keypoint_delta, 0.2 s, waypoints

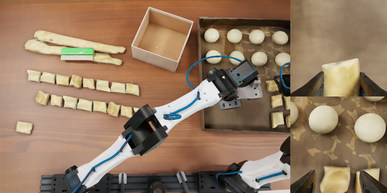R 498 833 324, -9 77 63, 99 0 15, 52. L 306 843 249, 46 88 6, 6 4 -100, 37. Camera 919, -1 96 29, 100 1 0

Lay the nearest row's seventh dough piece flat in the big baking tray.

R500501499496499502505499502 L509525496497499492499505484
